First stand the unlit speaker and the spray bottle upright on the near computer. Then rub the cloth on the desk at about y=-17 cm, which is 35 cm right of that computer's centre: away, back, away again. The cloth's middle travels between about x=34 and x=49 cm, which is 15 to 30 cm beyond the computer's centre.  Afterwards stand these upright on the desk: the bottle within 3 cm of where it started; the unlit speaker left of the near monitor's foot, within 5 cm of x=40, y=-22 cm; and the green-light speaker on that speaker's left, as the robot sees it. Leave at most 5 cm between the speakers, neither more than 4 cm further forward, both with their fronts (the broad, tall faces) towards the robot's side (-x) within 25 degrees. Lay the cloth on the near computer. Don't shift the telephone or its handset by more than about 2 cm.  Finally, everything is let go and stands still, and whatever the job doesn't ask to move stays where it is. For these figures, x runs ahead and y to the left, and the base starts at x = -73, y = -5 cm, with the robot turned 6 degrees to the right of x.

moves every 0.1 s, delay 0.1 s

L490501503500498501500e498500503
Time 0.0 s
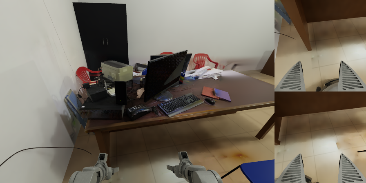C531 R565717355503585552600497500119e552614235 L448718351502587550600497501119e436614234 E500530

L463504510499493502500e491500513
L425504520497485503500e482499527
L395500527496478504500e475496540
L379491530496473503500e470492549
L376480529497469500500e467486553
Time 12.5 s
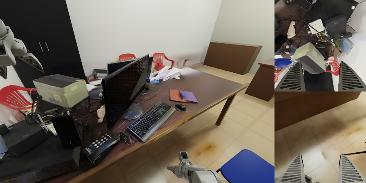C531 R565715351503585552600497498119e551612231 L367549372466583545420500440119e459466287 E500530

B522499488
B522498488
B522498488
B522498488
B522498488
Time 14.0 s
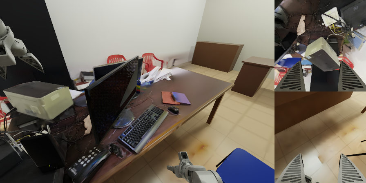C530 R571716351503585552600497499119e557613231 L373550371466583544420500439119e465467286 E500530

B523498488
B523499489
B522499489
B522499488
B522499488
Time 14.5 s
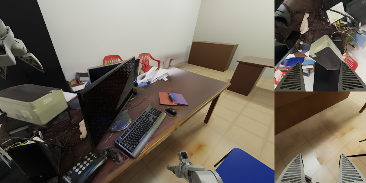C530 R569714354503585552600497499119e555610234 L370547375466583545420500440119e462464290 E500530

B522498488
B523498488
B523498488
B523498488
B523499488
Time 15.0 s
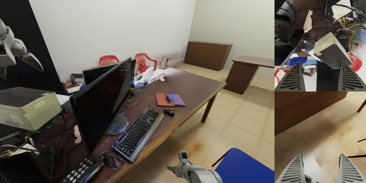C530 R565711352503585552600497499119e551608232 L367545372466583545420500440119e458462287 E500530

B522499488
B522499488
B522499488
B522498489
B523498488
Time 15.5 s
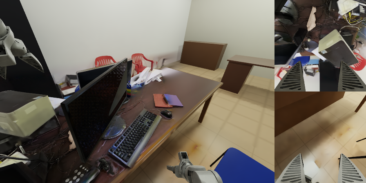C530 R563714350503585552600497498119e547610231 L364548372466583545420500440119e456465287 E500530

B523498488
B523499488
B523499488
B522499488
B522499488
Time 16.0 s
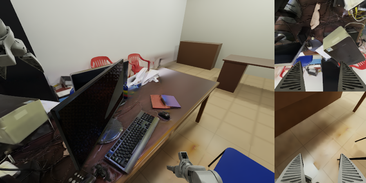C530 R568710354503585552600497499119e554606234 L370543375466583545420500440119e462460289 E500530

B522498488
B522498488
B523498488
B523499489
B523499489
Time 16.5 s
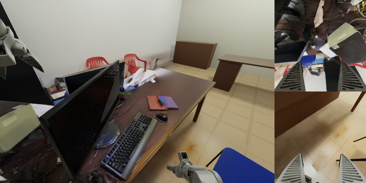C530 R573711353503585552600497500119e560607233 L375545372466583544421500439119e467461287 E500530

B523499488
B523499488
B523499488
B522499488
B522499488
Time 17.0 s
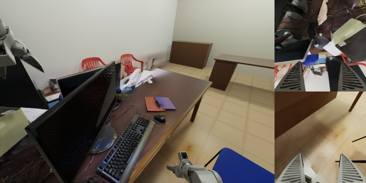C530 R569713351503585552600497499119e555610231 L371547371466583544420500440119e463464286 E500530

B522499488
B522499488
B523499488
B523499488
B523498488
